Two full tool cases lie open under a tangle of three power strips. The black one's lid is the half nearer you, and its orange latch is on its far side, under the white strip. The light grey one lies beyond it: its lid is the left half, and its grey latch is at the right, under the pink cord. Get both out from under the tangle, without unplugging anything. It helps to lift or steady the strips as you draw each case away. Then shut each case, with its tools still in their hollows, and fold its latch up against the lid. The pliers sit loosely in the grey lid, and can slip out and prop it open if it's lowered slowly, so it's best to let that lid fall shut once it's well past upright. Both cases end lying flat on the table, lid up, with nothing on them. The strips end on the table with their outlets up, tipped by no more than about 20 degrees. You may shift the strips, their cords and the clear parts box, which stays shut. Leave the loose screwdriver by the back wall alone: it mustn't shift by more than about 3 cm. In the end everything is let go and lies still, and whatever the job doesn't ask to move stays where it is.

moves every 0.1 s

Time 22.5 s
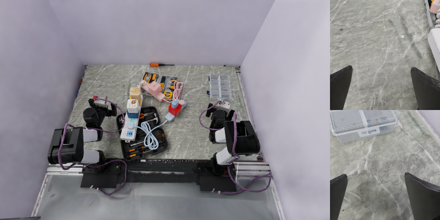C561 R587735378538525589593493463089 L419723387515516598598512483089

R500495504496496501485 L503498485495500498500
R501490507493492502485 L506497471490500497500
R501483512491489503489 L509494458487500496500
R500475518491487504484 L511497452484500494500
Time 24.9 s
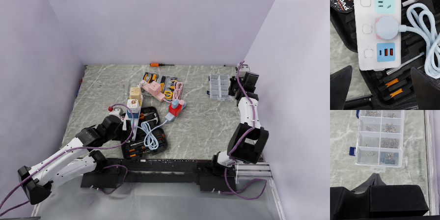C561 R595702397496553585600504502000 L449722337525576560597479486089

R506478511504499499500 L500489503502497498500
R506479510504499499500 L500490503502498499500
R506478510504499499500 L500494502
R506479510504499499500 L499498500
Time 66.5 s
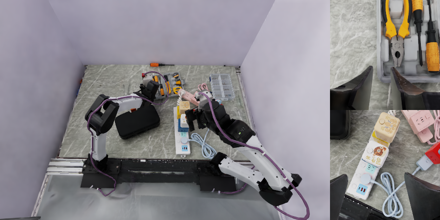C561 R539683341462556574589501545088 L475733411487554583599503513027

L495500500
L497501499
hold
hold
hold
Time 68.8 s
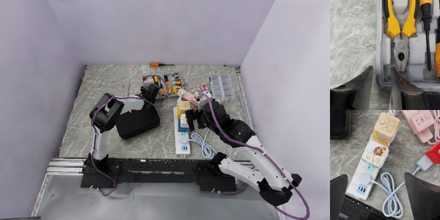C561 R539683341462556574589501545088 L474741412486554583599504515022

L498510497500498500473
L497509497500498500483
L498509498499499500490
L498509498499499500490
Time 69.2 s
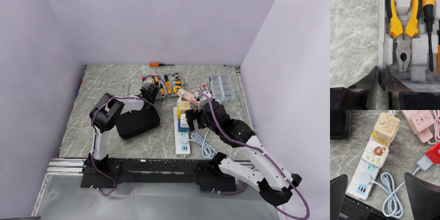C561 R539683341462556574589501545088 L474741413485553584599503516011

L499509497498499501490
L499496498497500507490
L498484499495500512490
L497484499495500512490
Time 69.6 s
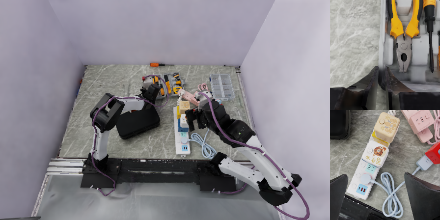C561 R539683341462556574589501545088 L474741413483553583598505517011

L497485499495500511490
L497487499497501508490
L497487499498501507490
L497488499498501507490
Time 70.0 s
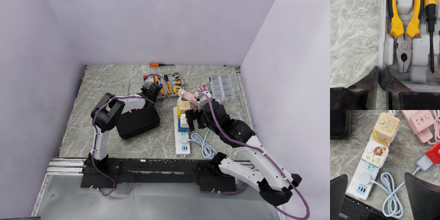C561 R539683341462556574589501545088 L474740413481554582598508517011

L497488499498501507490
L497488499499501506490
L497491499499501505490
L498493499500501503490
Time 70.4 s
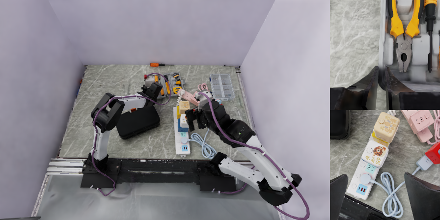C561 R539683341462556574589501545088 L473738413479554581598512517011

L498494499
L499495499
L499495499
L499495499
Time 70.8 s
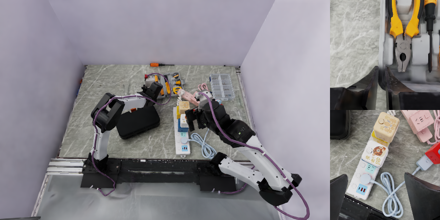C561 R539683341462556574589501545088 L473738413479554581598514516011

L499495500
L499496500
L499496500
L499496500
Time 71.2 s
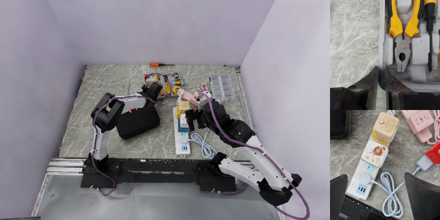C561 R539683341462556574589501545088 L473738412479554581598515516011

L499496500
L500497500
L501497500
L501498501
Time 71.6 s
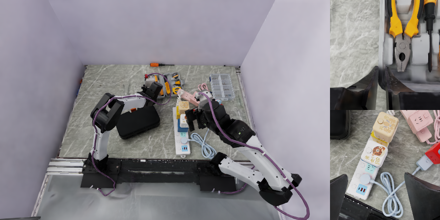C561 R539683341462556574589501545088 L472738412478554581597516516011

L501498501
L502498501
L501498501
L502498501
L502498501
L502498501
L502499501
L498496503501501499490
L494494505501502500490
L485493507502504501490
L479492509502506501490
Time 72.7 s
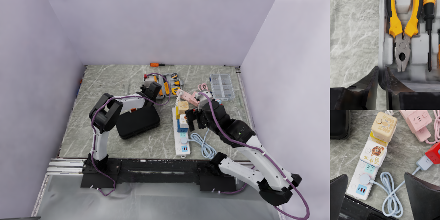C561 R539683341462556574589501545088 L470737411479554581597517514011

L469492514502510501490
L462491518502514502490
L458493521502515502490
L458494523502516502490
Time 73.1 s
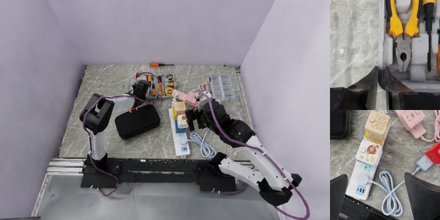C561 R539683341462556574589501545088 L457736414485555582598518506011

L460495523502517502490
L474495520502515502490
L474496520503515502490
L475497522503515501490
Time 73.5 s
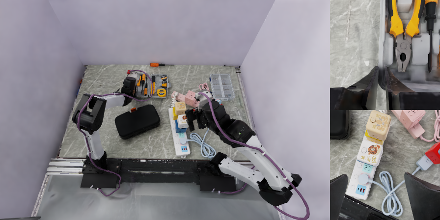C561 R539683341462556574589501545088 L445736418491557582598521496011

L470498523503517500490
L475498520503514500490
L472498521503514500490
L472498522503515501490
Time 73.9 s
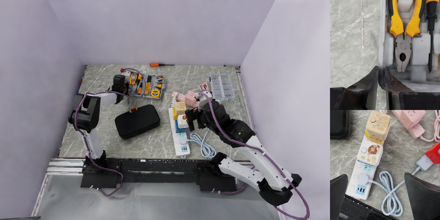C561 R539683341462556574589501545088 L434736422499558582597521487011

L468498525503517501490
L475497523504514501490
L474497527504514501490
L474498530504515500490
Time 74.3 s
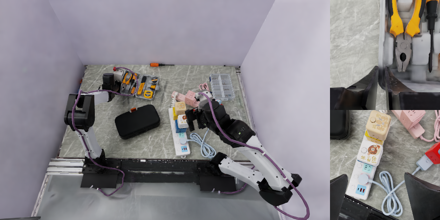C561 R539683341462556574589501545088 L423736425504559581595522479011

L470499534503517500490
L477501530503514499490
L476502530503514499490
L475503530504515499490
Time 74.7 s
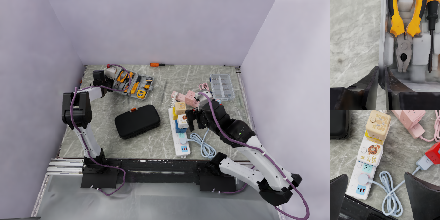C561 R539683341462556574589501545088 L414735429509559580593523473011

L471504533503518498490
L465504533504518498490
L461502532504517499490
L461502531505517500490
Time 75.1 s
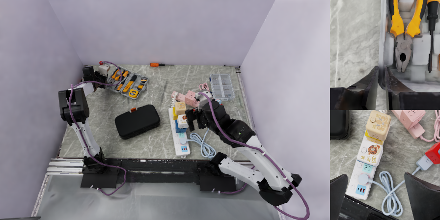C561 R539683341462556574589501545088 L401735437518560578590522462011

L465499533506516500490
L468496534508514500490
L470493535509512501490
L478494530509510500490
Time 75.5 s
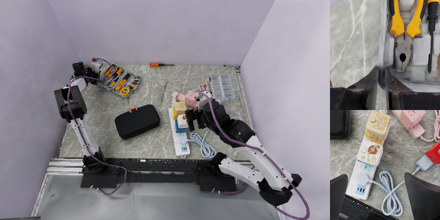C561 R539683341462556574589501545088 L389733444521559578586526457011

L481488523511509506490
L482483517514509512490
L485477513516509517490
L484471511518508522490
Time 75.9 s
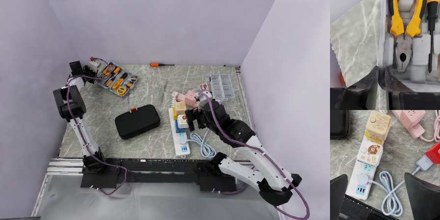C561 R539683341462556574589501545088 L385732446521556580582534455011

L487467507519506526490
L488463507520505529490
L496461507521504531490
L502461508522504531490
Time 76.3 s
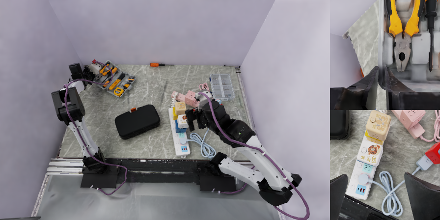C561 R539683341462556574589501545088 L383726443511550586572556458011

L511462508522505532490
L514463508521505531490
L514465507521504531490
L515466506521504531490
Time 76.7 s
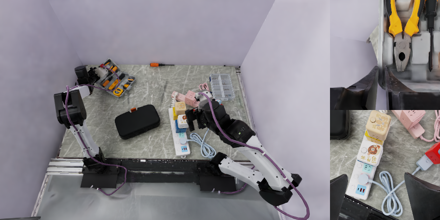C561 R539683341462556574589501545088 L387719441502539592554577466011

L517466505521503532490
L518467504520503532490
L519468503520502531490
L520468501520502531490
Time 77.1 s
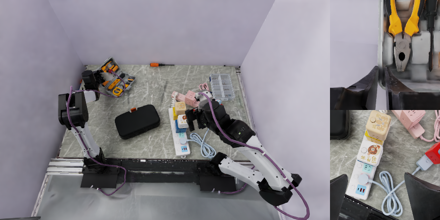C561 R539683341462556574589501545088 L392713439495526597533592477011

L520468499521502531490
L520466497522501532490
L521469496521501530490
L521473496521501529490
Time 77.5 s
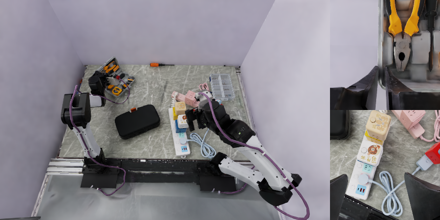C561 R539683341462556574589501545088 L399709436492513599509599488011

L521478496520501527490
L522483496520502526490
L521486496519501524490
L520489496518501522490
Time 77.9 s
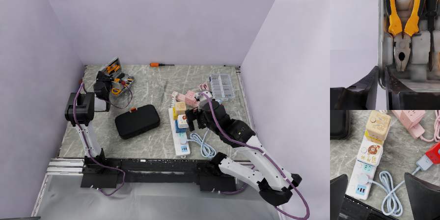C561 R539683341462556574589501545088 L405707433492500600489599499011

L515490497515501517490
L512494498512502513490
L510497499509502510490
L510500499508502508490
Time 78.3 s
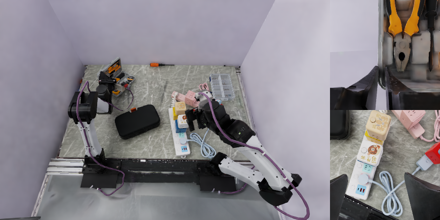C561 R539683341462556574589501545088 L408707432493495600480598504011

L510503500507502508490
L510505500507502507490
L510508500506503507490
L509508500505503506490
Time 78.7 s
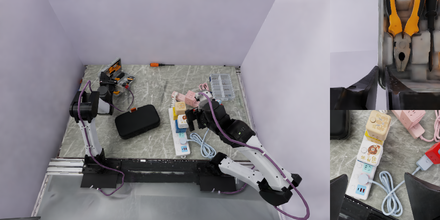C561 R539683341462556574589501545088 L409708432493492599477597507011

L508507501504503505490
L508506501503503505490
L508507501503503504490
L508507501503503504490
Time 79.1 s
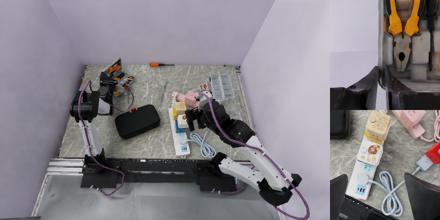C561 R539683341462556574589501545088 L409708432493491599476597507011

L508507501503503504490
L507506501503503504490
L506505502502502503490
L505504502
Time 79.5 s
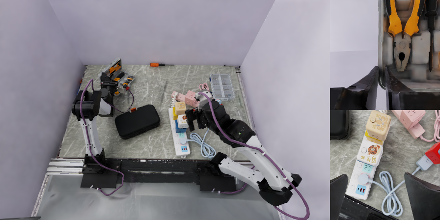C561 R539683341462556574589501545088 L409708431494487599473596511011

L504503503
L503502503
L502503503
L502503503
L502502503
L502502503
L502502503
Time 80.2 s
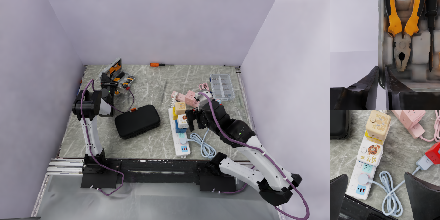C561 R539683341462556574589501545088 L410708431494487599472595511011

L502502503
L502502502
L502503501
L501503500
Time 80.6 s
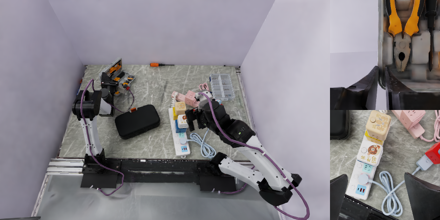C561 R539683341462556574589501545088 L410708432495487599472595511011

L501503500
L501502500
L501503500
L501502500
L501502500
L501502500
L501502500
L501502500
L501502500499501499515
L501502500499501499515
L500502500499500499514
L497495498
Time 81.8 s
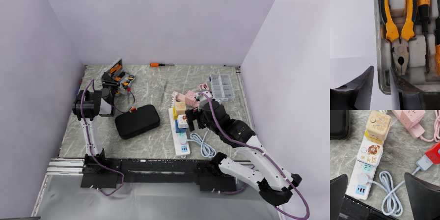C561 R539683341462556574589501545088 L412711433498490600472596509024

L493493497503497499500
L492493497503497499500
L492494497503497499500
L493499487499497499500
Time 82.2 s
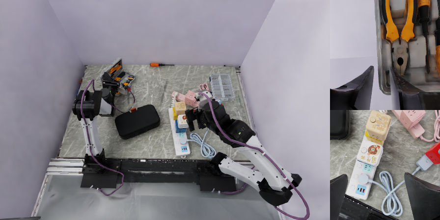C561 R539683341462556574589501545088 L412711432498490600472596509024

L494504478495497499500
L497515467488497498509
L499516462484498498509
L498506471488498498507
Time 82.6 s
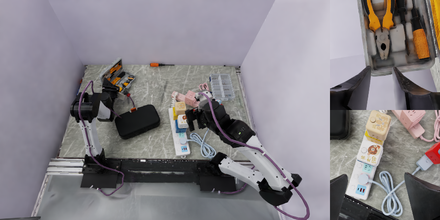C561 R539683341462556574589501545088 L411717424497502600472596497033

L501505472485499495513
L503509470481499493512
L508511471478501487514
L513508476480502484506
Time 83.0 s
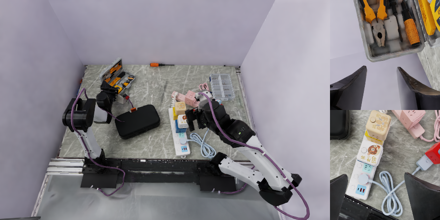C561 R539683341462556574589501545088 L412715417497515599478596484048

L516510483480503480510
L518518483478504479506
L520519484478505478510
L522512486480505477506
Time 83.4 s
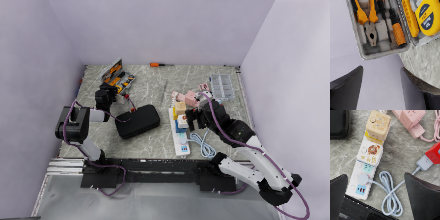C561 R539683341462556574589501545088 L415717412502532595494595469059

L523505489482505477510
L524501490483505477506
L524502491483505476509
L525503491483506476505
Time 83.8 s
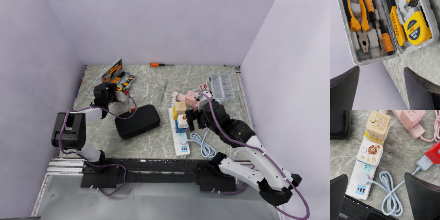C561 R539683341462556574589501545088 L419717411512543590511589456069

L526504494484506476507
L526503496485506476500
L526505500486505477500
L525507502487504479500
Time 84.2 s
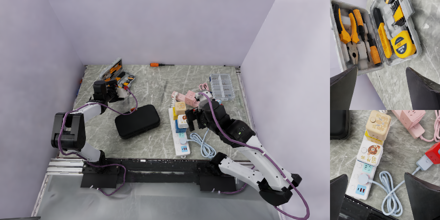C561 R539683341462556574589501545088 L425717412525549583526580445074

L523511503487504482500
L518517504487504486500
L516517503489504489500
L513512504492503492500
